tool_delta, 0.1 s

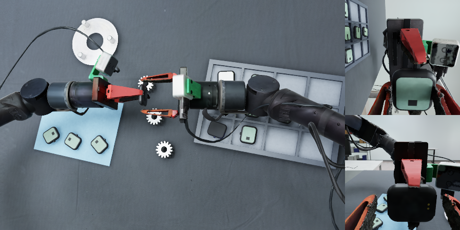R -191 667 147, -99 -15 2, 2 0 100, 58. L -212 665 149, 100 0 -3, 0 -100 0, 36. Camera 852, -21 97 15, 98 21 0

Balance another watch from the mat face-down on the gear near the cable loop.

R498502503499499500471 L500500500500500500488
